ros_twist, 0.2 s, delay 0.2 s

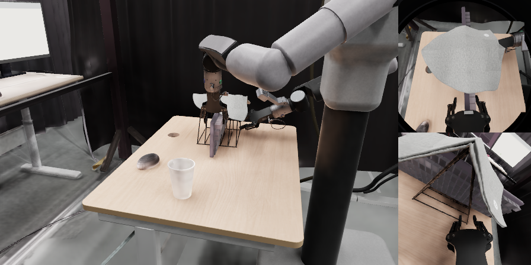R 340 -259 40, 89 4 -46, 27 -86 44, 35. L 416 -34 128, 2 -34 -94, -100 -5 -1, 60. Camera 201 1003 501, 24 -90 -37, -97 -26 0

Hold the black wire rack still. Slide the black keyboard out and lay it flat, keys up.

right_twist: {linear: {x: 0.001, y: -0.001, z: 0.002}, angular: {x: 0.00, y: 0.00, z: 0.00}}
right_gripper: {position: 0.035}
left_twist: {linear: {x: -0.005, y: -0.003, z: 0.000}, angular: {x: 0.00, y: 0.00, z: 0.00}}
left_gripper: {position: 0.060}
